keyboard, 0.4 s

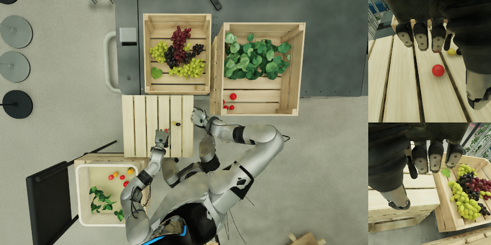R 76 712 -46, 17 98 -12, -92 20 34, 45, tips -18 63 142, -18 126 146, -20 81 88, -31 82 80, -48 89 77. L -104 806 -171, 18 95 -25, 5 25 97, 79, tips -2 44 144, -5 146 142, 11 84 89, 24 88 82, 39 94 78. Camera 987, 0 99 -10, 100 0 0

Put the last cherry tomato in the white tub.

R> z3 L> d5 r4 w18 i5 e4 j1 x31 thumb 6 18 0 index 7 -19 2
